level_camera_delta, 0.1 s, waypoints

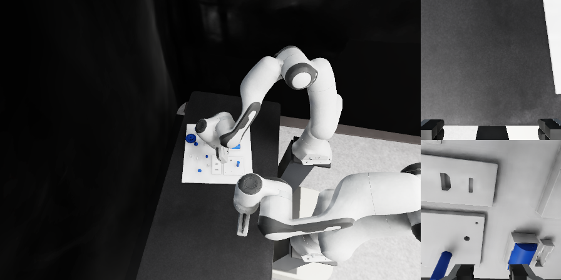R 87 1211 690, 46 88 8, -9 -4 100, 29. L 130 997 287, 4 100 -1, 18 0 98, 78. Camera 1298, 0 85 53, 100 0 0

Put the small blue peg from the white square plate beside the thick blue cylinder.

R457499570499514525502
